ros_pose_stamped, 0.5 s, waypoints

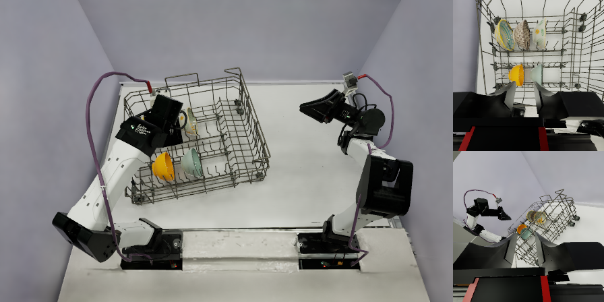R 361 -204 317, 44 88 19, 74 -24 -63, 42. L 275 231 279, 67 14 -73, 20 -98 -2, 42. Camera -172 46 966, 50 0 -87, -1 -100 0
right_pose: {position: {x: 0.3614, y: -0.2042, z: 0.3171}, orientation: {x: -0.624, y: -0.130, z: -0.478, w: 0.604}}
right_gripper: {position: 0.0419}
left_pose: {position: {x: 0.2752, y: 0.2313, z: 0.2792}, orientation: {x: -0.926, y: -0.089, z: -0.365, w: 0.043}}
left_gripper: {position: 0.0416}

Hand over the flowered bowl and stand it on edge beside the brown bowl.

finished: true
